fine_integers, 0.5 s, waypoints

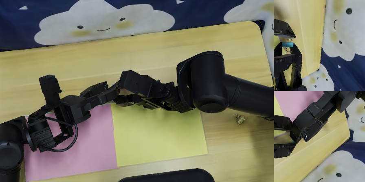R 367 55 100, 27 58 -77, 91 -42 0, 30. L 377 74 124, 46 -69 -56, -33 -72 61, 46. Camera 156 25 1018, 22 -3 -98, -13 -99 0
36712,5488,10030,-22332,-14312,-8106,2963,37697,7433,12403,22574,-1736,7415,4581

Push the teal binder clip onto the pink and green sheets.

36757,5449,9999,-22360,-14307,-8113,1876,37796,7435,12241,22627,-1699,7467,2634
